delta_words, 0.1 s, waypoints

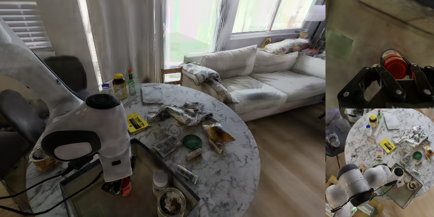R -127 527 294, -1 100 0, 44 0 90, 44. Camera 556, 1 57 82, 100 -1 0

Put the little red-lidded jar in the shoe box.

R right 0 tipaway 0 open 24
